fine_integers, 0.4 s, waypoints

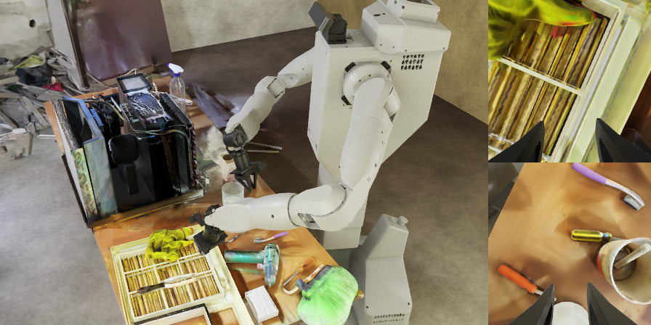R 368 12 136, -31 31 -90, 70 71 1, 27. L 555 269 72, 20 -29 -94, -79 -61 2, 43. Camera 545 1588 1340, -8 -82 -56, -100 9 0
36779,1202,13580,-10293,-25159,-2432,2722,55509,26920,7183,26285,-12941,4678,4310

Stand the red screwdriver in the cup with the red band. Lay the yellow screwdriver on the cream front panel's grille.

33418,-2500,12580,-7359,-29724,-394,3050,51059,22316,8183,19661,-19969,4326,3986
